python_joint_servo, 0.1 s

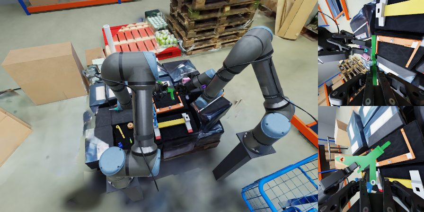R joints -54 -133 -123 27 116 63, 510 -57 237, 24 67 -70, -21 -67 -71, 41. L joints -101 -133 -122 26 60 -215, 558 19 255, 45 -60 -66, -1 74 -68, 13. Camera -264 245 1146, 59 -12 -79, -22 -98 -1
right.servo_j([-0.950, -2.320, -2.155, 0.464, 2.018, 1.092])
right.gripper.move(0.041)
left.servo_j([-1.762, -2.315, -2.124, 0.456, 1.045, -3.749])
left.gripper.move(0.013)

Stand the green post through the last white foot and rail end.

right.servo_j([-0.963, -2.288, -2.179, 0.448, 2.027, 1.080])
left.gripper.move(0.000)
